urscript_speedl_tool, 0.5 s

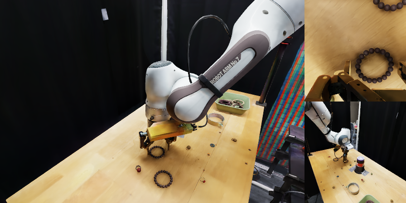R 17 473 436, -1 100 -2, -96 -2 -28, 78. Camera 484, 0 50 87, 100 1 0

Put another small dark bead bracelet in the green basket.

speedl(in_tool([0.000, 0.000, 0.000, -0.01, 0.00, 0.00]), a=5)
rq_move(28)
